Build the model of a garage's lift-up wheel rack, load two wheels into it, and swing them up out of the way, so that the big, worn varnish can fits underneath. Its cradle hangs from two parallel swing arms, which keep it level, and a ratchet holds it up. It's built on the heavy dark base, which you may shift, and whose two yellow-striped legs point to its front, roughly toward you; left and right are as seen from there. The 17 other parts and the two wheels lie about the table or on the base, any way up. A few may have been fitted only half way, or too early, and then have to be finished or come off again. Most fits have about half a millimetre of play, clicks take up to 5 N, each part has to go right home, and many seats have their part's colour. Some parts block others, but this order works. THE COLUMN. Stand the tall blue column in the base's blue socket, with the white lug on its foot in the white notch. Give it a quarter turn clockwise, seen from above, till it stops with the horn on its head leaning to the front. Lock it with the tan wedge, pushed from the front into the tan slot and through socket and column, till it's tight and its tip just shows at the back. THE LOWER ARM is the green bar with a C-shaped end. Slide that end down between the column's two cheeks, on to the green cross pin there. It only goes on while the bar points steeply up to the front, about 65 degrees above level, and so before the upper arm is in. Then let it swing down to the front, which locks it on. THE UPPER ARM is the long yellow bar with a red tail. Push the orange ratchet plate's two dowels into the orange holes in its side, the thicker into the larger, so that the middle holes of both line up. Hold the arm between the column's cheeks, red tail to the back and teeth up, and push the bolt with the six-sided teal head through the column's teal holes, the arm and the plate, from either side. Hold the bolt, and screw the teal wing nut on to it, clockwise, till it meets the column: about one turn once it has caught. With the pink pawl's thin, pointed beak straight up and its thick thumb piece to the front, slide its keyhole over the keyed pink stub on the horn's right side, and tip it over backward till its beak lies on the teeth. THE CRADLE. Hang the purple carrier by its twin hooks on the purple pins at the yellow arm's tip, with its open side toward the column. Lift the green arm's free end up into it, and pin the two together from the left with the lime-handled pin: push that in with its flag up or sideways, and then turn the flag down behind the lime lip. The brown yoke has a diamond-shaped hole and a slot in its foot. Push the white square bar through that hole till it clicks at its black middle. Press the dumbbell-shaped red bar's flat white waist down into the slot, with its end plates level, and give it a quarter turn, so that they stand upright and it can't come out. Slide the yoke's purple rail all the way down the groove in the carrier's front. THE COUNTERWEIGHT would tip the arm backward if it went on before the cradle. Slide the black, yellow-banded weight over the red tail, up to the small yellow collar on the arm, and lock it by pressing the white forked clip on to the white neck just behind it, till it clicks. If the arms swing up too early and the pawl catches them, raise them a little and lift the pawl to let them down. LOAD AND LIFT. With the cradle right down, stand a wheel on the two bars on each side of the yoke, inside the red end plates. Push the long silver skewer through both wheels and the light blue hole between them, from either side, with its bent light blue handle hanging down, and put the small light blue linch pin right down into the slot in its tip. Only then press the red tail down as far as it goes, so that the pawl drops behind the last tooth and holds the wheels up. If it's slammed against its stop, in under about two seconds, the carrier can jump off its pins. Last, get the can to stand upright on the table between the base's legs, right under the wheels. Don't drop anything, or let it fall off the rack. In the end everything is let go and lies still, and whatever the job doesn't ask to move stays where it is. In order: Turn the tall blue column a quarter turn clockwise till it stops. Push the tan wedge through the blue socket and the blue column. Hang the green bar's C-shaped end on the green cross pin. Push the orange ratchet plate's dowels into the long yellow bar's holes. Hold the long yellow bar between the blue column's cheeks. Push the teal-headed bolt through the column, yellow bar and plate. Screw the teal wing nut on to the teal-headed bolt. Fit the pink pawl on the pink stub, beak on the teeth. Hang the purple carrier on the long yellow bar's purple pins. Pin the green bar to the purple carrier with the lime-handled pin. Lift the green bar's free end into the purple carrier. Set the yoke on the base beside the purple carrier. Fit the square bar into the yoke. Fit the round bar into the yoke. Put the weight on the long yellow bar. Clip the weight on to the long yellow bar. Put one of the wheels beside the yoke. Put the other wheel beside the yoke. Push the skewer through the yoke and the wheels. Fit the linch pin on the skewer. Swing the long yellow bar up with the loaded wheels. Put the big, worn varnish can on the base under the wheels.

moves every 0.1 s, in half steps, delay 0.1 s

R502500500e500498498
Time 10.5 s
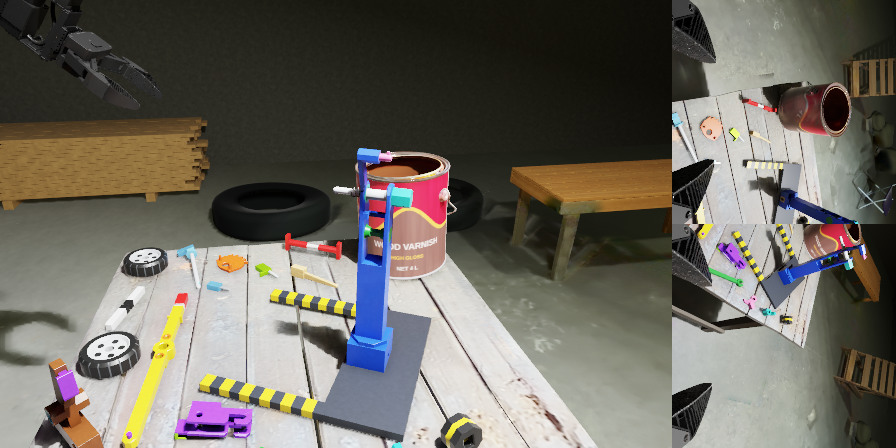C525 R456547281567559545553504415093e359556278 L424547472579560493491500400093e309538470

R506500501496496501500e502492488
R513500505492490500500e507484477
R521500508489484502500e509476465
R526500512487480503500e514466454
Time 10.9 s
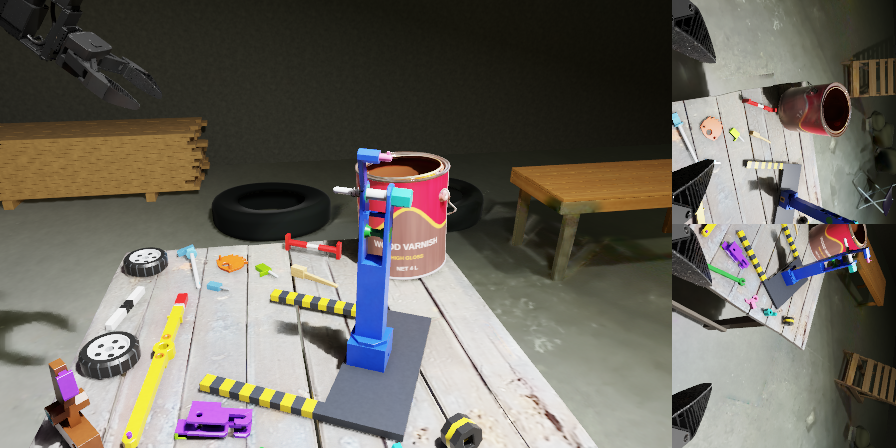C525 R458547282565561545557500418093e360554275 L424547472579560493491500400093e309538470

R534500515483474503500e519456447
R538502522483470503500e525448442
R540504531483468505500e529438439
R543504540483466505500e538428436
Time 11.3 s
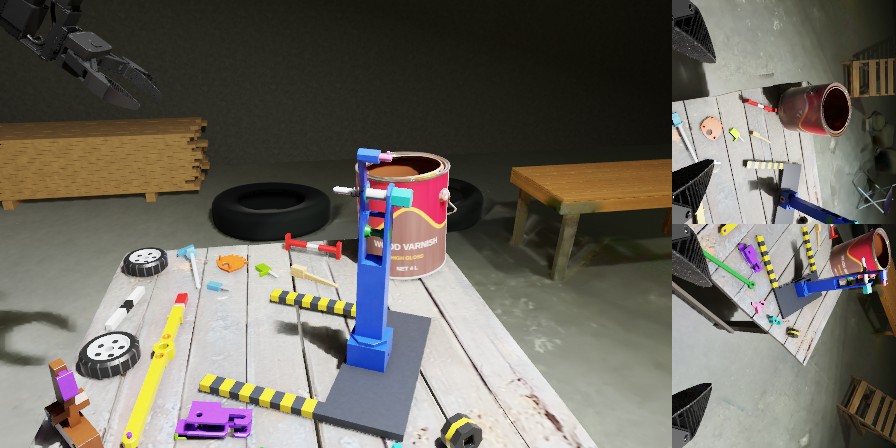C525 R465546286555567549571492430093e364545264 L424547472579560493491500400093e309538470

R543506550483464505500e544420438
R543510560485462505500e553414444
R542512570489462506500e562408450
R538516580491464506500e568404459
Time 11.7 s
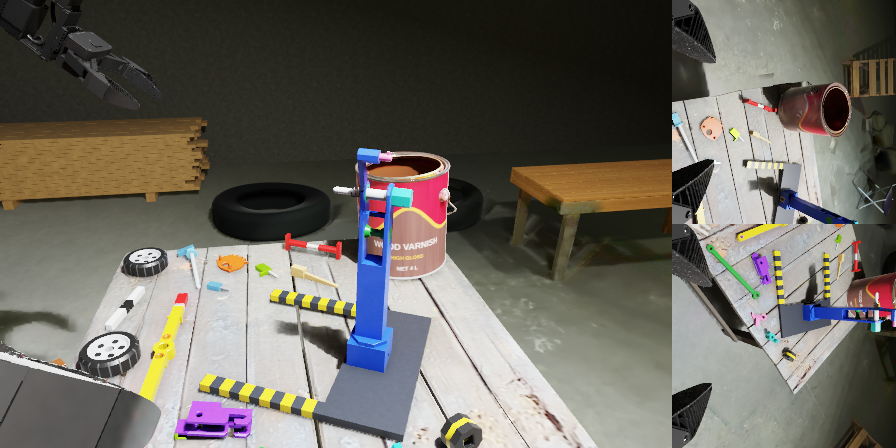C525 R474546298541573554587487453093e374529253 L424547472579560493491500400093e309538470

R535520587494466507500e576402469
R531524594498468510500e584400481
R529526596500472510500e590400492
R526528600502478511500e593404505
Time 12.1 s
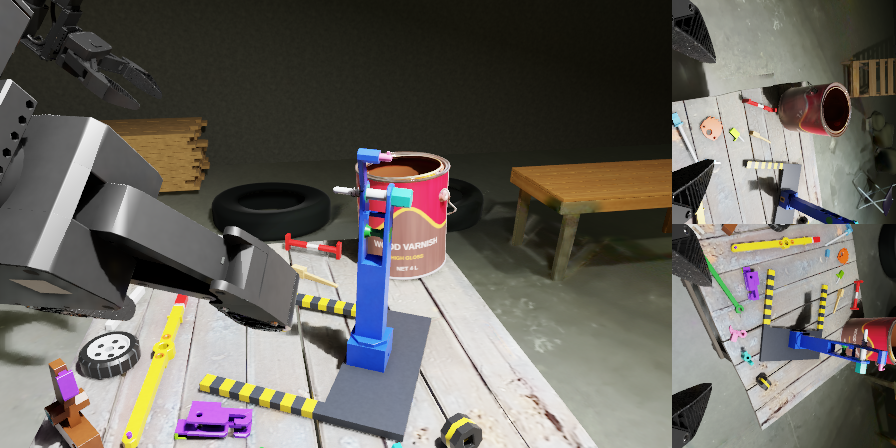C525 R482549317524576561596489475093e389509247 L424547472579560493491500400093e309538470

R526532601504482511500e596410520
R527534604506486511500e601418534
R530536602506492511500e601424546
R533536595504498511500e597430555
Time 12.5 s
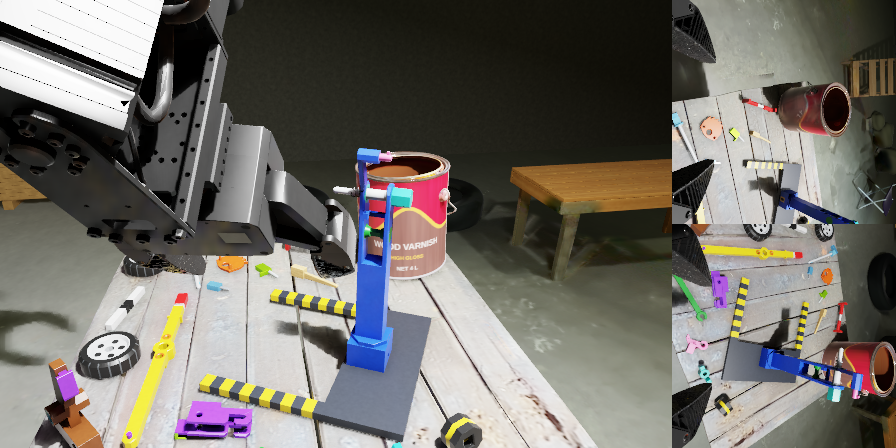C525 R488554339512574566599496487093e409492252 L424547472579560493491500400093e309538470

R538536592504502509500e593442565
R539544588504506509500e587452572
R540546582501510506500e580462576
R543544577499512504500e571470578
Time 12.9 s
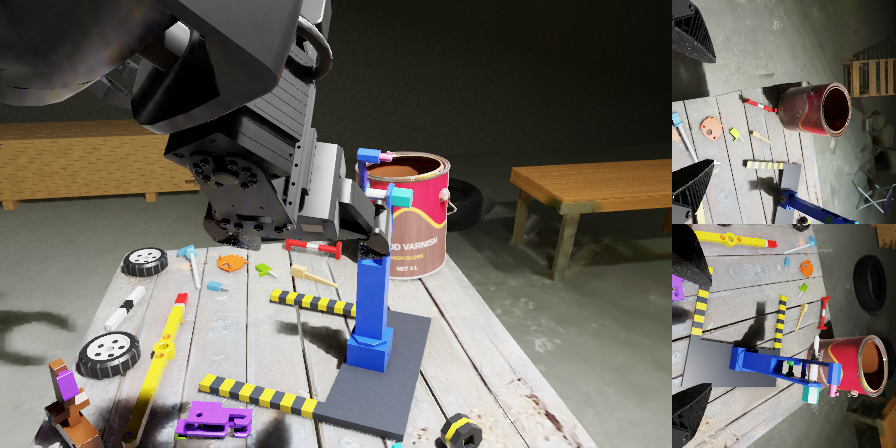C525 R496560358510571569599502484093e427480265 L424547472579560493491500400093e309538470

R542542574502510502500e565478579
R542542564500512500500e556486575
R539542555498512500500e547492569
R534534550498510498500e540494564
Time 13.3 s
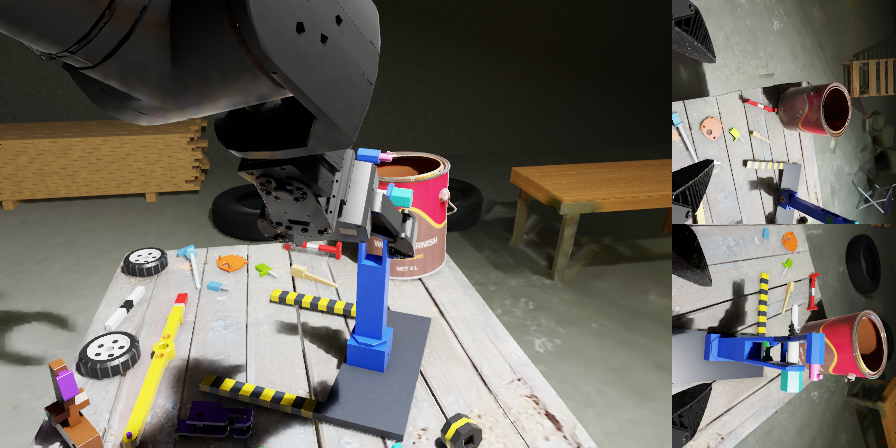C525 R504566372515570569597503477093e438476278 L424547472579560493491500400093e309538470

R532528542498510498500e531496556
R524524532498508498500e523500544
R518518522500506498500e516502532
R510512512e510502521
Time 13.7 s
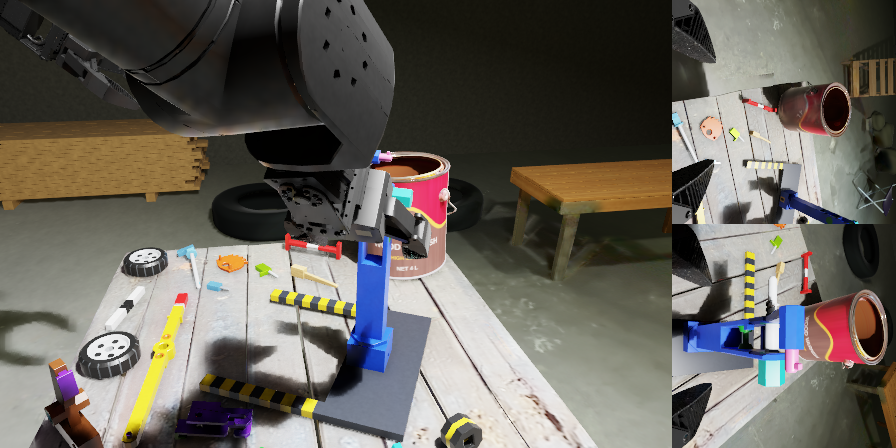C525 R511571382521570568595500470093e445475290 L424547472579560493491500400093e309538470

R506508501e504500509
R502502500
hold
hold
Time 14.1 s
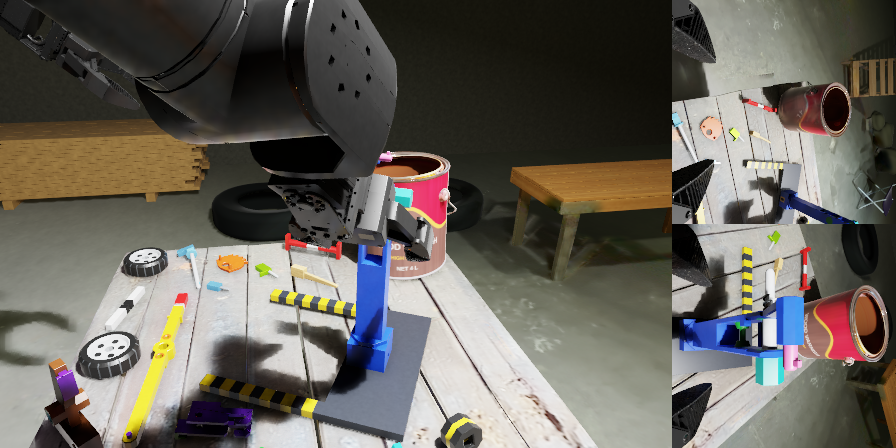C525 R512573383522570568595500469093e446475292 L424547472579560493491500400093e309538470

hold
R502502502500500500461
R502504502500500500461
R502504502500500500466
R502504502500500500482
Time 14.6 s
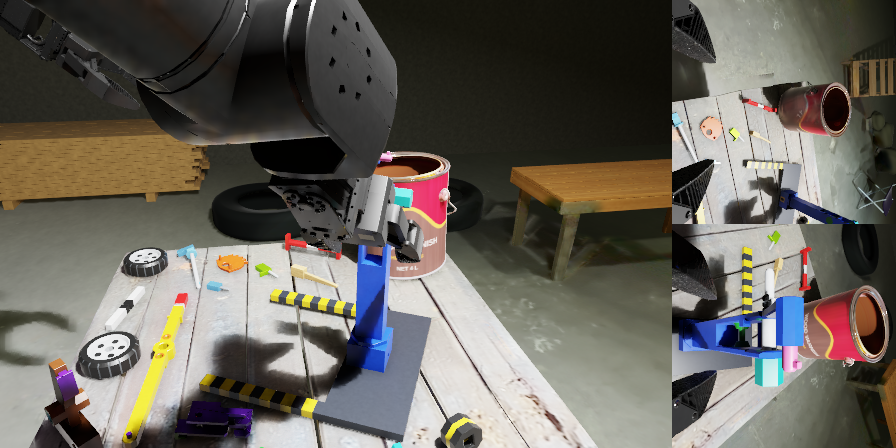C525 R511573383522570568595500469065e446475292 L424547472579560493491500400093e309538470

R501504504
R501504504
R503504505
R503502505
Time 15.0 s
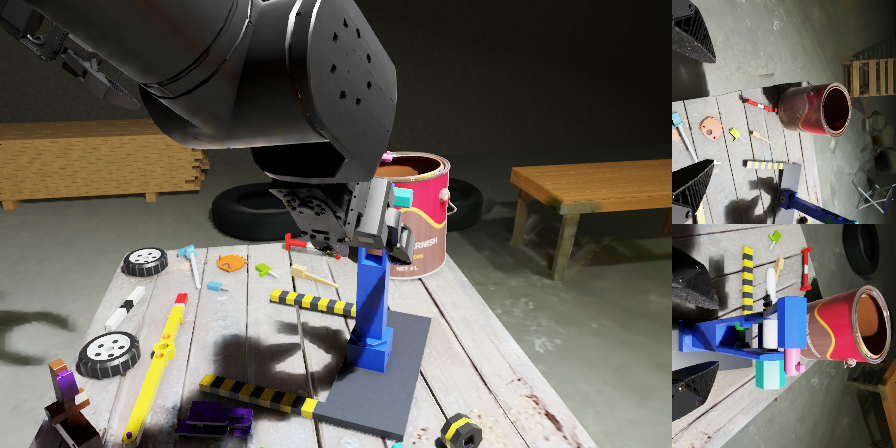C525 R511574383522570568595500469054e447475293 L424547472579560493491500400093e309538470

R501504504
R501504504
R504504503
R504502503
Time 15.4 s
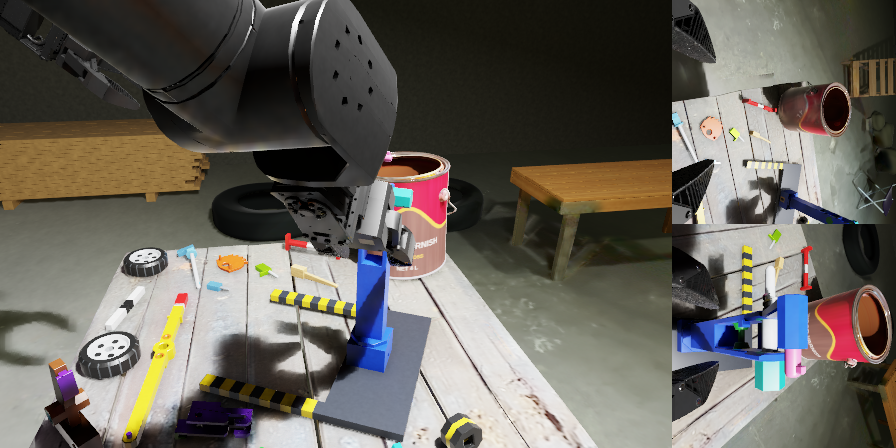C525 R512575384522570568595500469054e447476293 L424547472579560493491500400093e309538470

R501502504
R501502504
R501502504
R503504505
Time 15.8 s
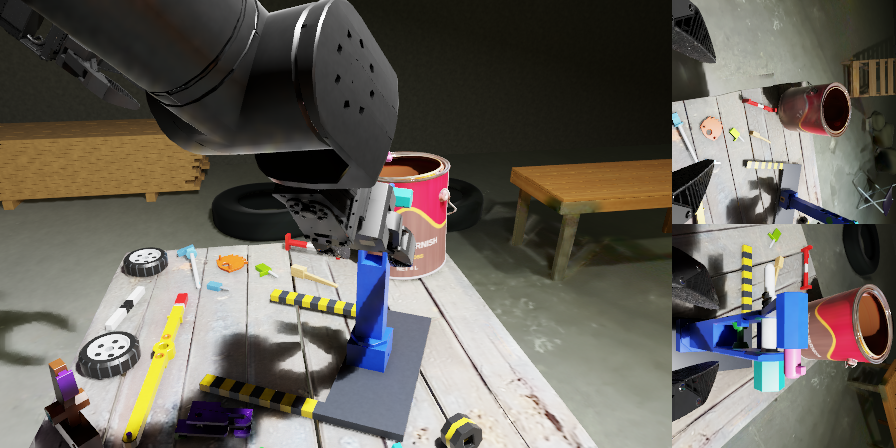C525 R512575384522570568595500469054e447476294 L424547472579560493491500400093e309538470

R501504504
R501504504
R501502504
R503504505
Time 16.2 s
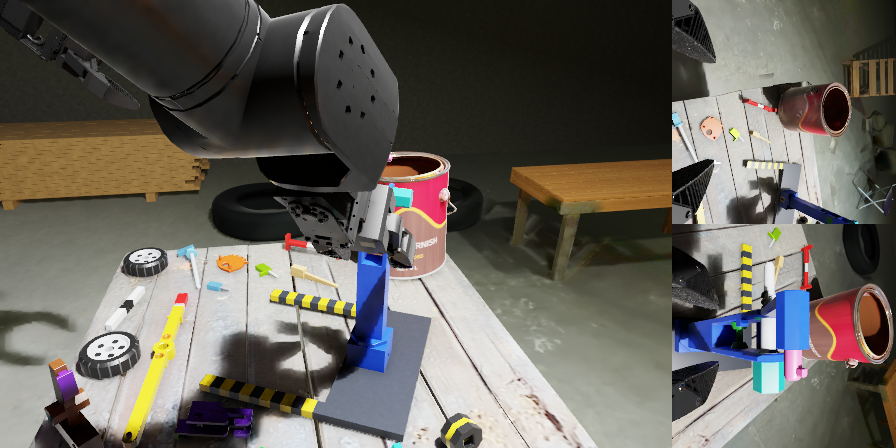C525 R512576385522570568595500469054e448477294 L424547472579560493491500400093e309538470

R503504505
R501504504
R501502504
R504502503
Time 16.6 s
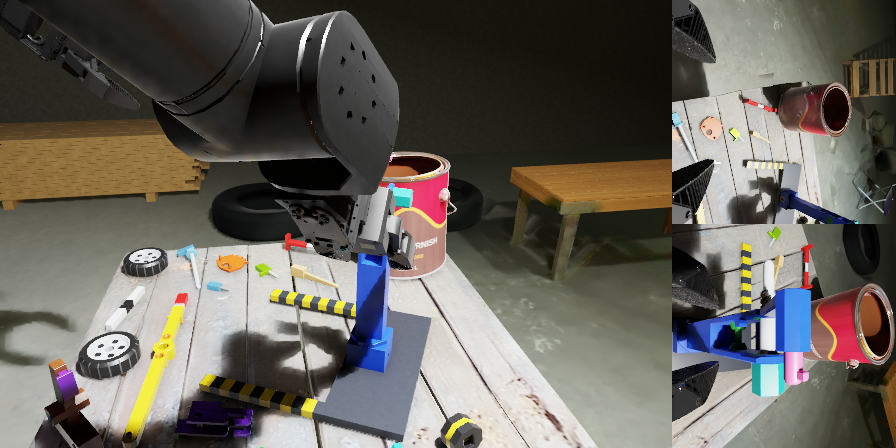C525 R512577386522570568595500469054e448477295 L424547472579560493491500400093e309538470

R503502505
R501502504
R501502504
R503504505
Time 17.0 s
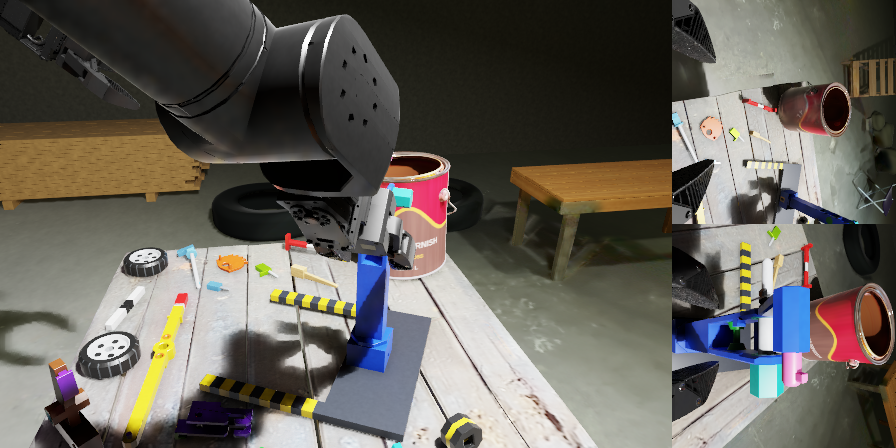C525 R512577386522570568595500469054e448478296 L424547472579560493491500400093e309538470

R503504505
R503504505
R502502502
R502502502
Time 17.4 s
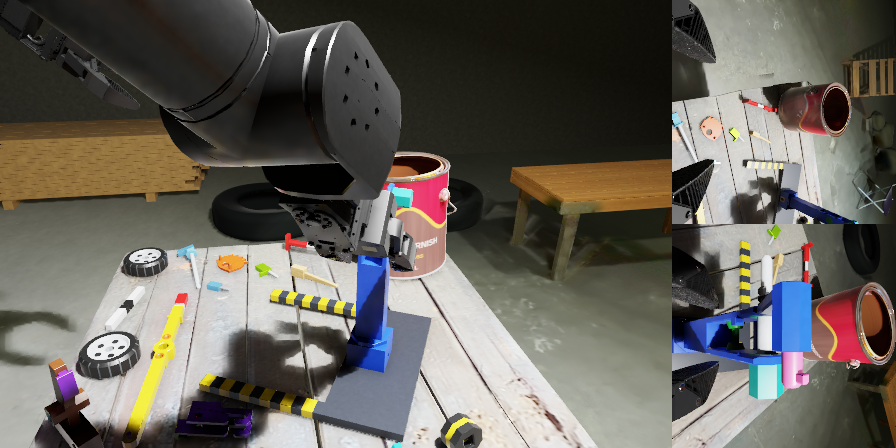C525 R513578387522570568595500469054e449478296 L424547472579560493491500400093e309538470

R501502504
R503504505
R503502505
R503502505
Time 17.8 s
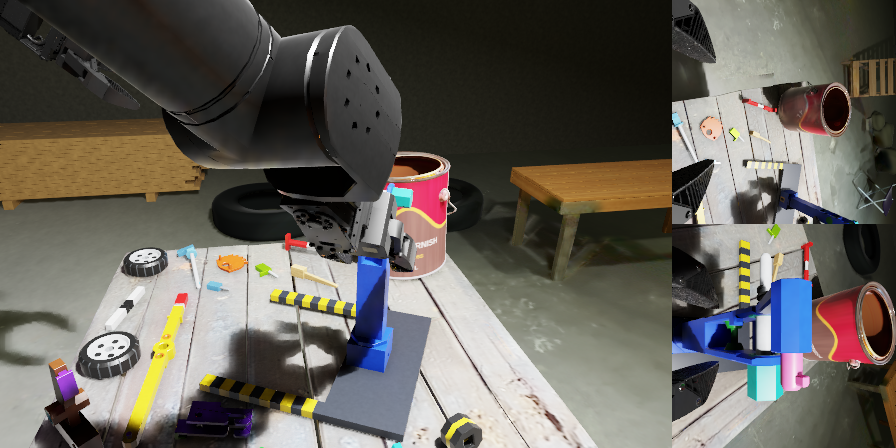C525 R513579387522570568595500469054e449479297 L424547472579560493491500400093e309538470

R501502506
R501502504
R502502502
R504502503
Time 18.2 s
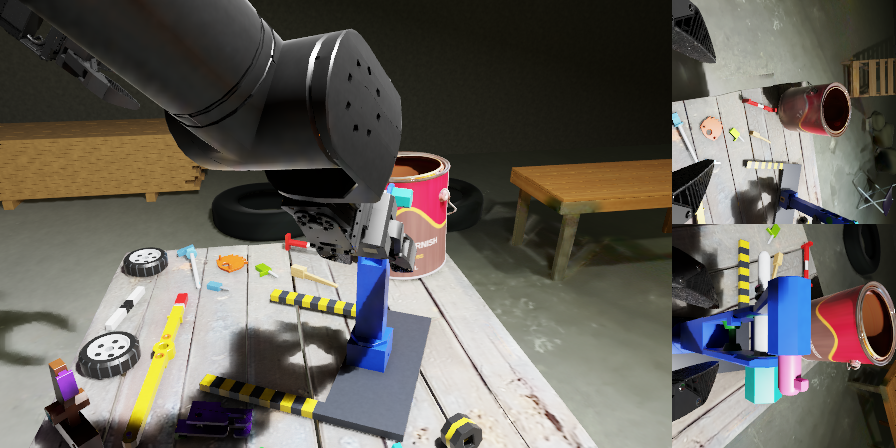C525 R513579388522570568595500469054e450479297 L424547472579560493491500400093e309538470

R503504505
R501504506
R501504504
R503502505
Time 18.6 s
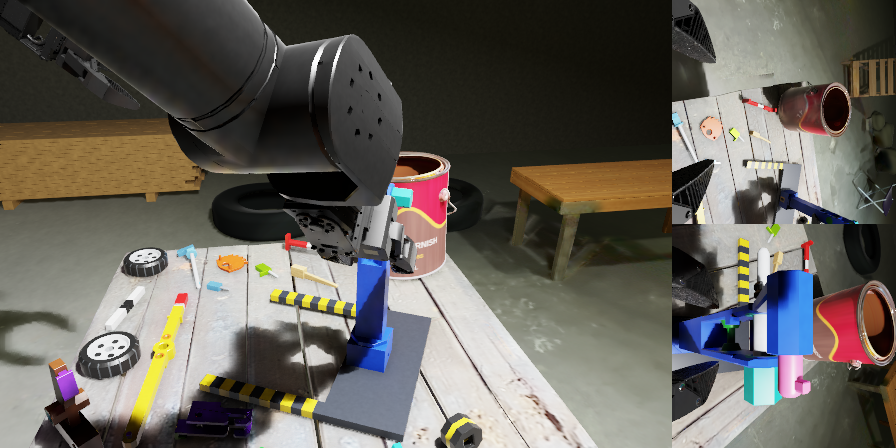C525 R513580389522570568595500469054e450480298 L424547472579560493491500400093e309538470

R502502502
R502500502
hold
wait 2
R500500502500500500460
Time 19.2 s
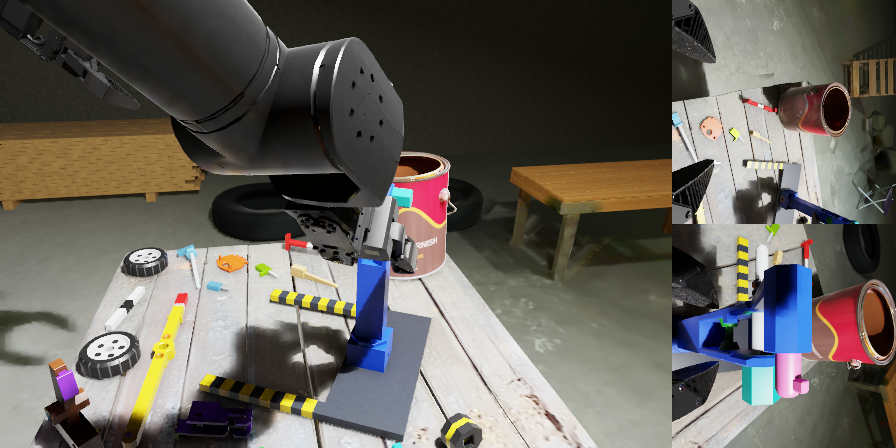C525 R514580389522570568595500469054e450480298 L424547472579560493491500400093e309538470

R500500500500500500460
R500500500500500502460
R500500500500500500464
R500500500500500500464
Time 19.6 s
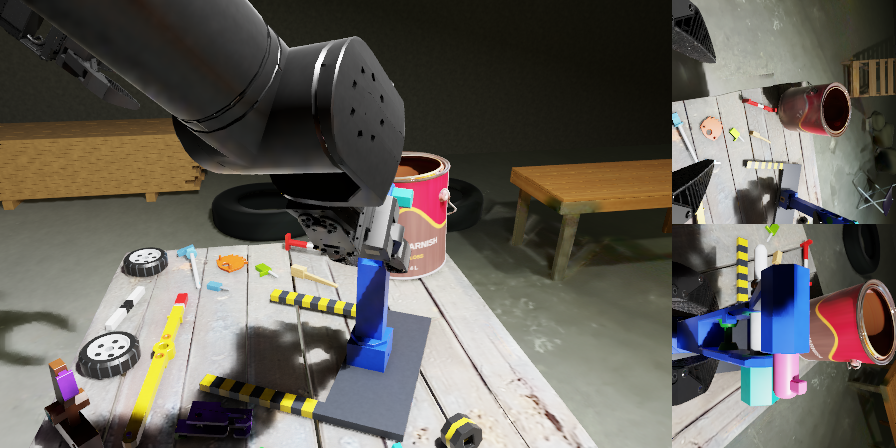C525 R514580389522570568595501469037e450480298 L424547472579560493491500400093e309538470

R498500500500500500464
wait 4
R500500500500516500490
R502500498500532500490
R500500498498536500490
R500500498498536500490
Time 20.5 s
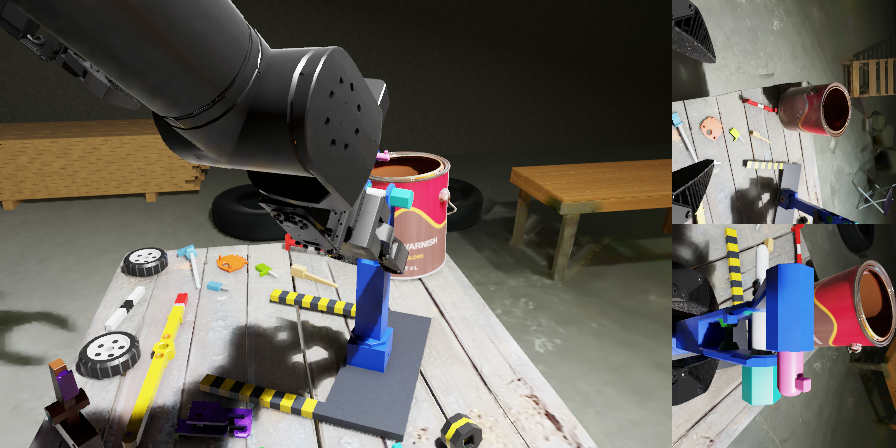C525 R514580389529570565591501458037e450479297 L424547472579560493491500400093e309538470

R500500498500536500490
R501500496500536500490
R501500496500536500490
R502500498500536500490
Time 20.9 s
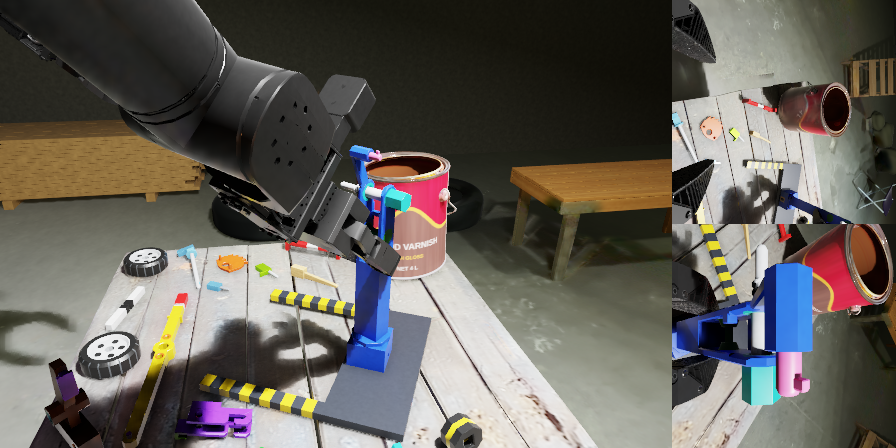C525 R514580389546570555577500436037e449479296 L424547472579560493491500400093e309538470

R502500498500536500490
R502500498500536500490
R502500498500536500490
R503500496500536500490
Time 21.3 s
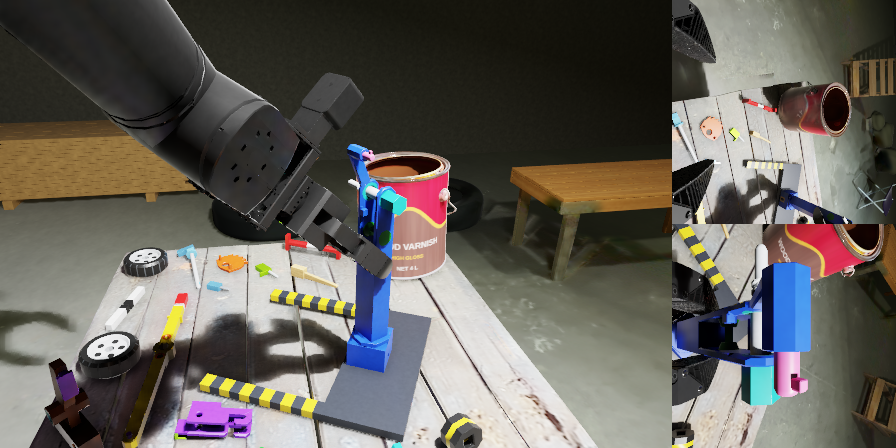C525 R514580388559570539554501416037e450481299 L424547472579560493491500400093e309538470

R501500496500538500490
R500500498500538500490
R500500498500536500490
R501500496500536500490
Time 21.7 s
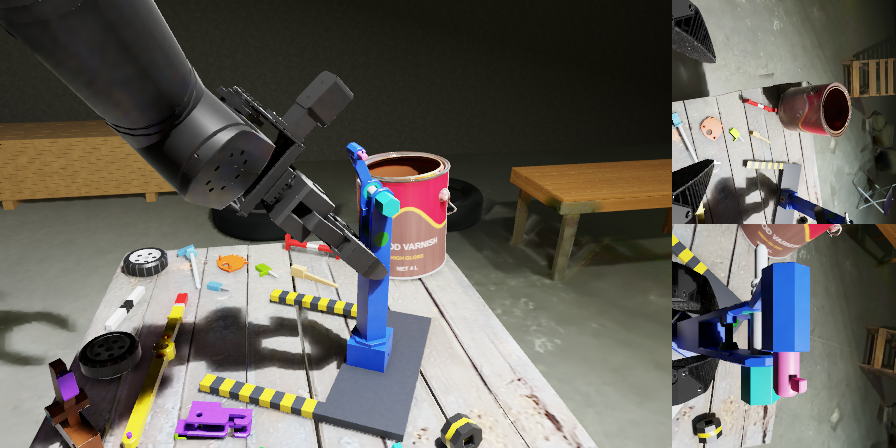C525 R515580388567570522530501405037e453485304 L424547472579560493491500400093e309538470

R501500496500538500490
R501500496498538500490
R500500498498538500490
R500500498500538500490
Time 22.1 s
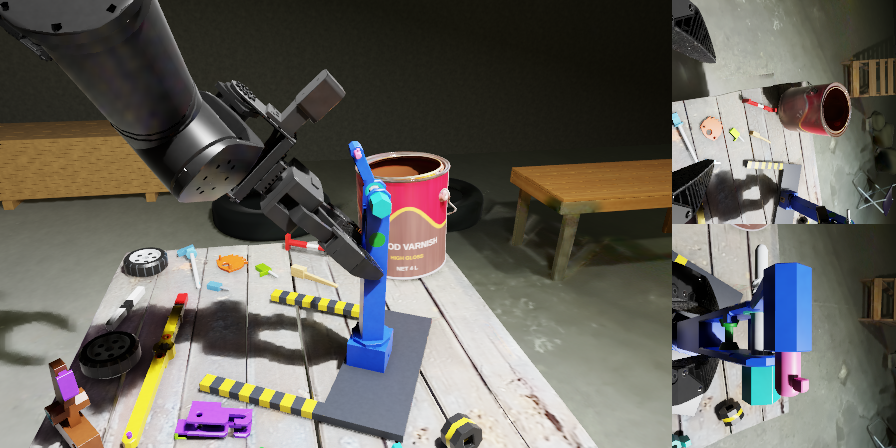C525 R515580387571570506508501400037e455489312 L424547472579560493491500400093e309538470

R501500496500538500490
R501500496500538500490
R500500498500524500490
R500500498500508500490
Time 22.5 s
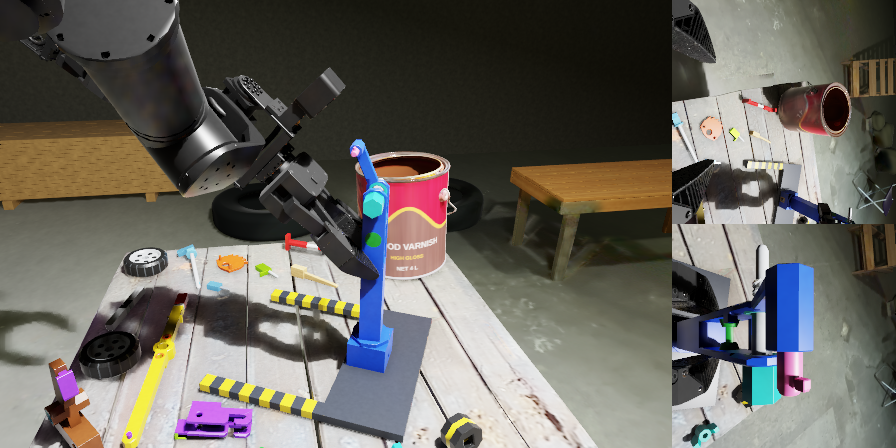C525 R515580386570570486479501402037e456494323 L424547472579560493491500400093e309538470

hold
hold
R500500498500516500490
R501500496500530500490
R500500498500522500490
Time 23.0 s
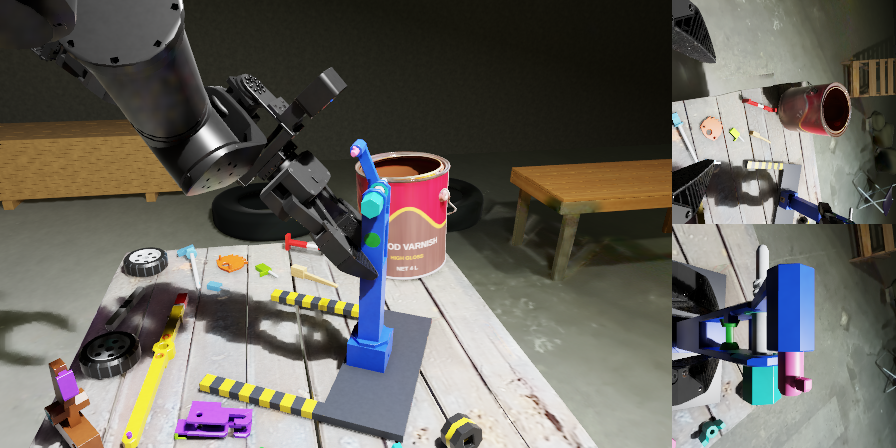C525 R515580386568570480471501404037e455495326 L424547472579560493491500400093e309538470

R500500498500508500490
R500500500500500500490
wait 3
R500500500500500500518
R500500500500500500518
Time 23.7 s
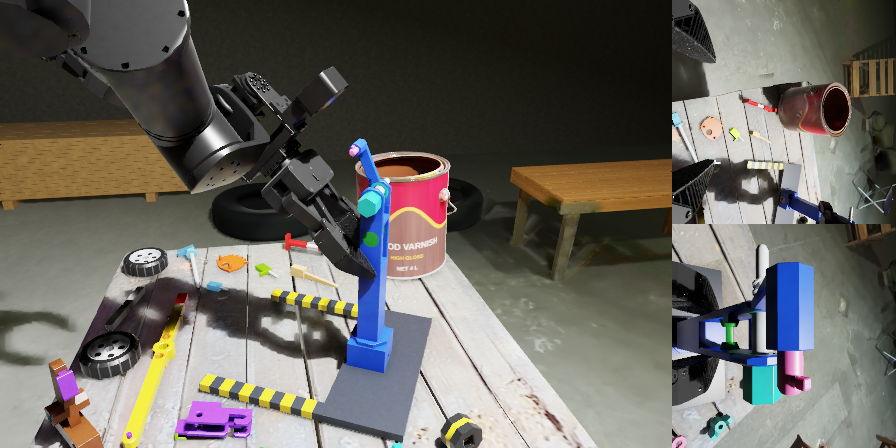C525 R514580386567570476466501406037e455496329 L424547472579560493491500400093e309538470

R500500500500500500516
R500500502500500500508
hold
hold
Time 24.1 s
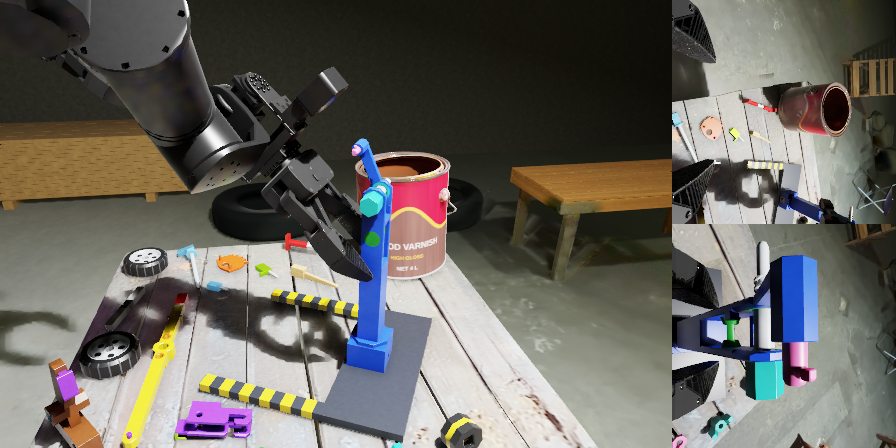C525 R514580386567570476466501406053e455496329 L424547472579560493491500400093e309538470

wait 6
R480478508e500486502
R442436523e496458509
R430422530e496448511
R460452524e496468507
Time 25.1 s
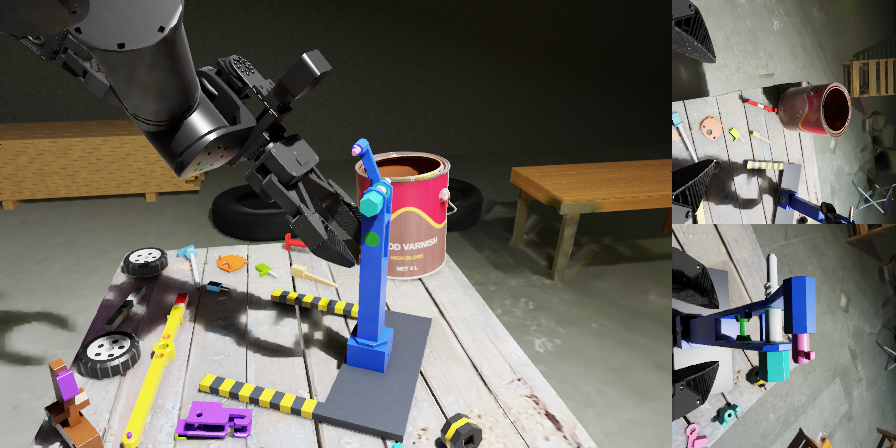C525 R507573388566571475464500407054e455493330 L424547472579560493491500400093e309538470

R491486506
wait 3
L501498504e499496504
L509494514e499482516
L521488527504502501500e499460535
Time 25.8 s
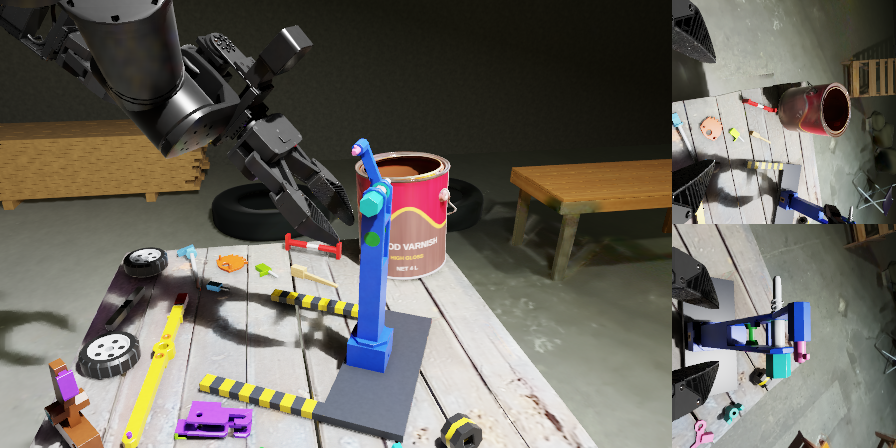C525 R504570390567570476465501406054e455489331 L424546473580560493491500400093e309536472

L531488539505504503500e501440553
L543490546507504504500e509422565
L560496547507506506500e521410574
L575506542507508508500e540402582
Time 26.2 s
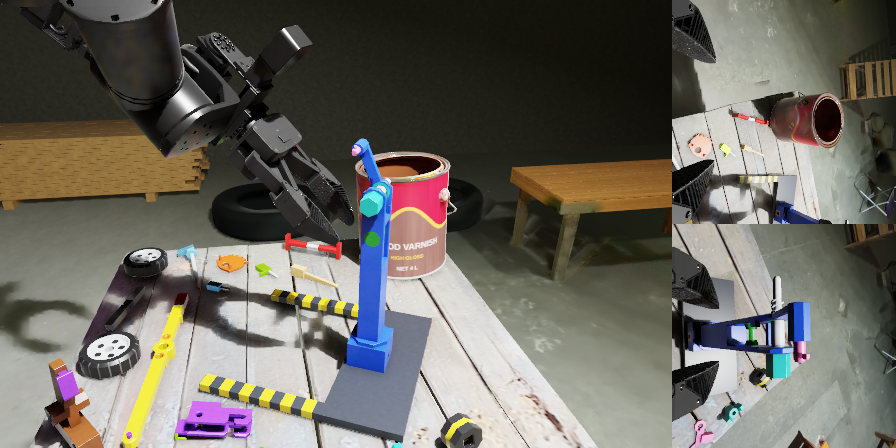C525 R504569390567570476466501406054e455489331 L432543481579560495489505401093e310525482

L590522537504512509500e560402584
L601542525504514509500e579408580
L606568510504516511500e599420574
L608594490504518511500e617436568
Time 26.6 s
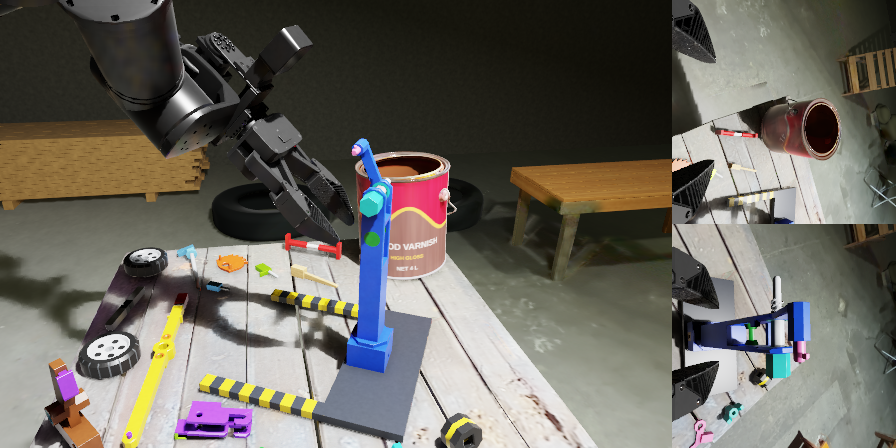C525 R504570390567570476466501406054e455489331 L452546489577563491482509402093e323507497

L604618473502520511500e629458556
L592640450499520512500e636482543
L576656432499522514500e637506529
L557664416498522512500e630526515
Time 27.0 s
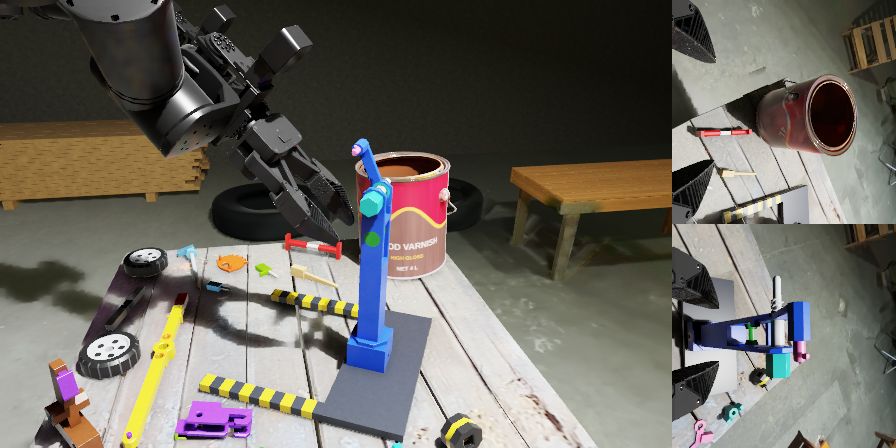C525 R504570390567570476466501406054e455489331 L471564485573566484470510405093e344499507

L536662405496522511500e614540504
L515654401494520511500e597550494
L502636404492518507500e578554488
L491610416493516505500e558550486
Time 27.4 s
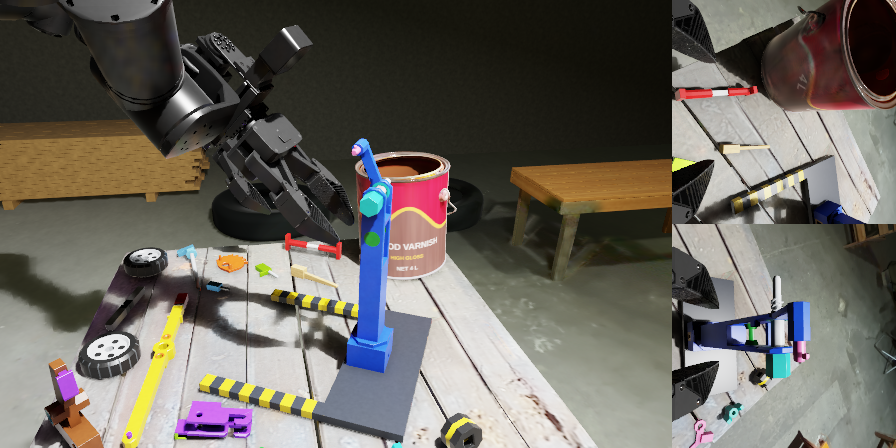C525 R504570390567570476465501406054e455489331 L481596464565570470454505411093e368507508

L487584436495512505500e542538486
L488552459497506504500e524524491
L494522482e509510496
L496506497
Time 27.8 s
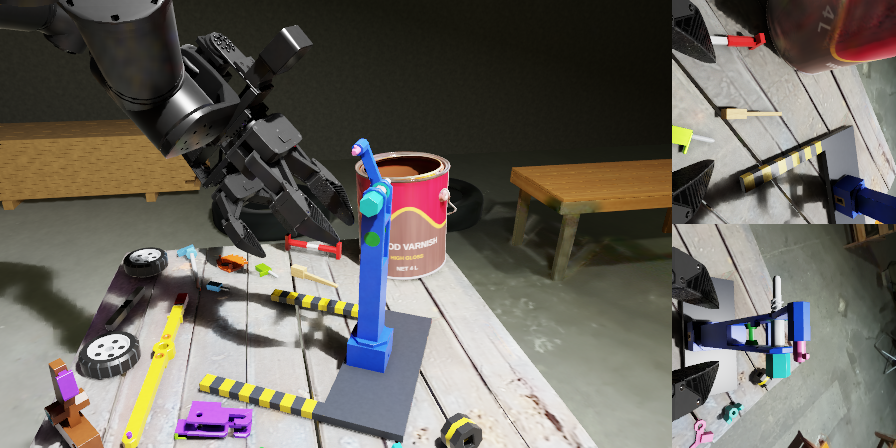C525 R504570390567570476465501406054e455489331 L479610453562570464448501415093e376513506

hold
hold
hold
L505508497500500500460
L509512494500500500460
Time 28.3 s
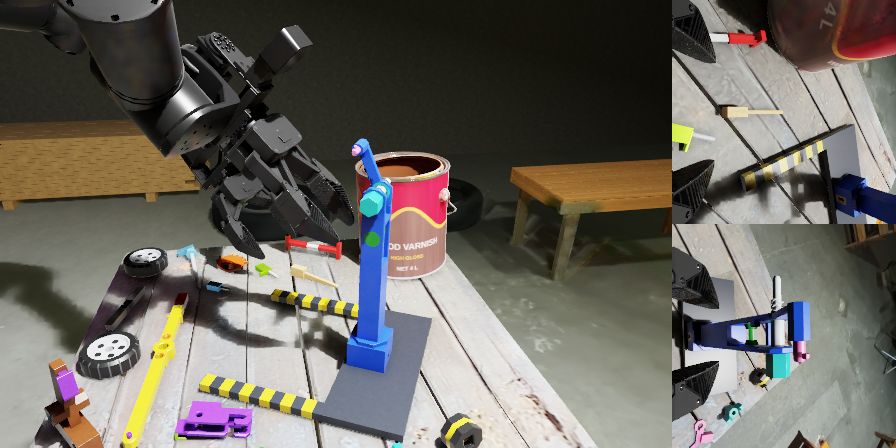C525 R504570390567570476465501406054e455489331 L479610453561570464448501415093e376514506

L510514492502500500460
L505510495502500502460
L505510495500500502473
L507510495500498500483
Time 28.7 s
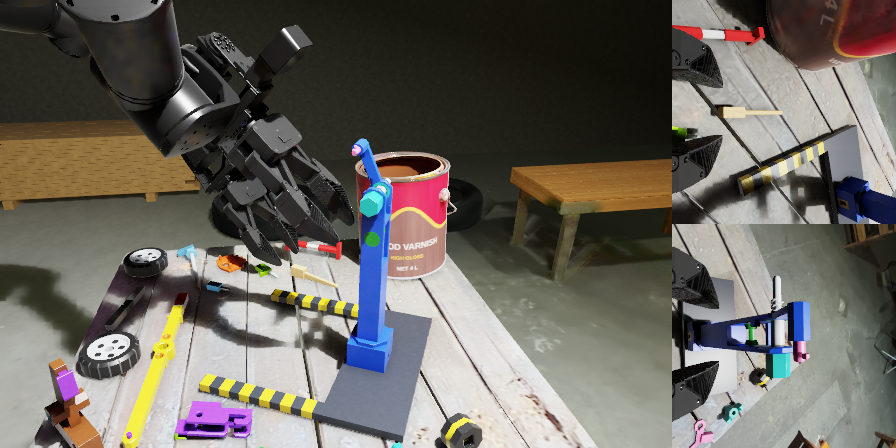C525 R504570390567570476465501406054e455489331 L481612452561571465448502414044e379515505

L508510493500498500492
L506510493
L505508495
L503508495
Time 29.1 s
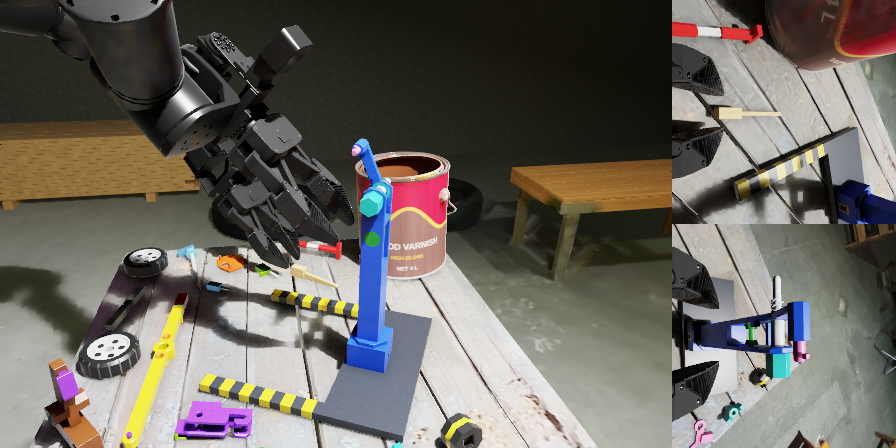C525 R504570390567570476465501406054e455489331 L483614451562571465449502414032e380516505

L503508496
L505510497
L503508496
L503508495
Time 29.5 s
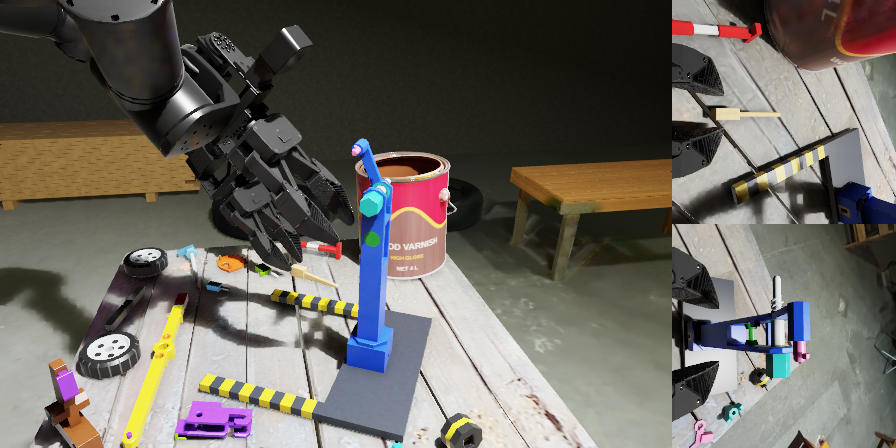C525 R504570390567570476465501406054e455489331 L484615451562570465449502414031e382517504

L503508495
L503508495
L503506496
L503508496
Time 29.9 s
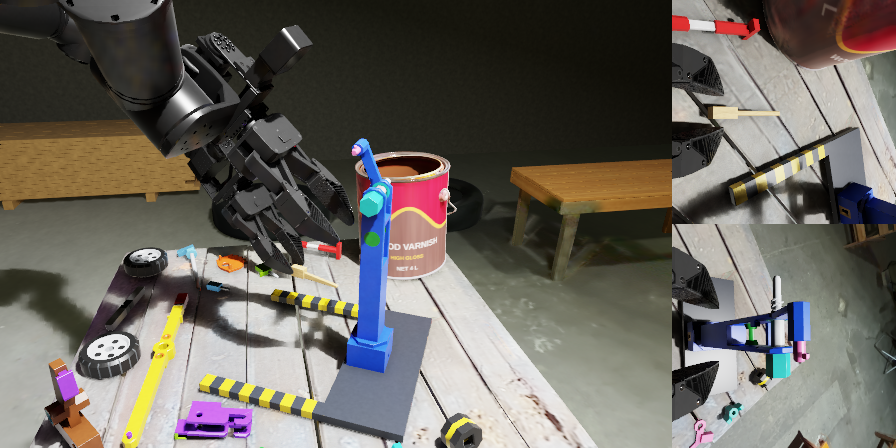C525 R504570390567570476465501406054e455489331 L485616450562571465449502414031e383518504

L503508496
L503508496
L503506496
L500504498
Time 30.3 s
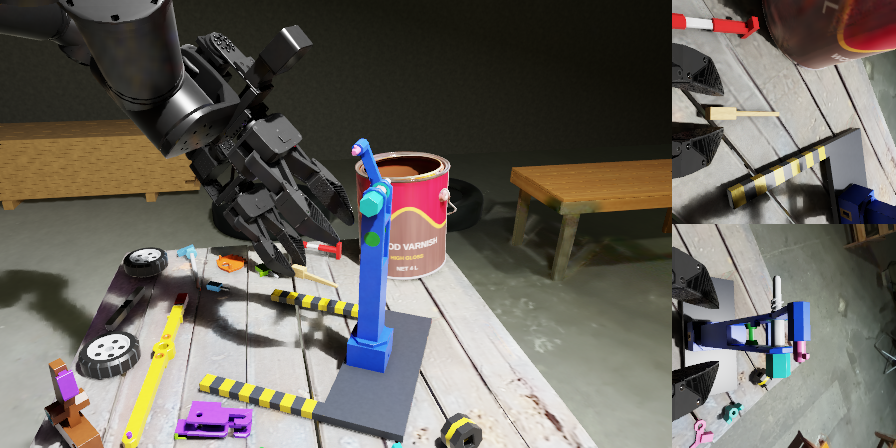C525 R504570390567570476465501406054e455489331 L485617450562571465449502414031e384519503

L500504498
hold
hold
hold
